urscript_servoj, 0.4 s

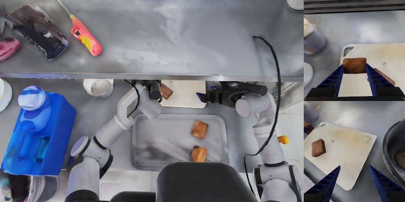R joints -33 -36 7 -93 -55 69 -96, 522 -182 50, 55 45 -71, 47 -86 -18, 83. L joints -49 21 -31 -91 7 79 44, 571 88 75, 73 -1 -68, -1 -100 0, 60. Camera 119 57 957, 35 1 -94, 2 -100 0
servoj([-0.5804, -0.6308, 0.1280, -1.6172, -0.9616, 1.2047, -1.6840]) # right
rq_move(51) # right
servoj([-0.8574, 0.3651, -0.5396, -1.5843, 0.1202, 1.3756, 0.7707]) # left
rq_move(108) # left

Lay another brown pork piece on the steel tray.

rq_move(54) # right
servoj([-0.6719, 0.4818, -0.5210, -1.8564, 0.2661, 1.2966, 0.8660]) # left
rq_move(118) # left
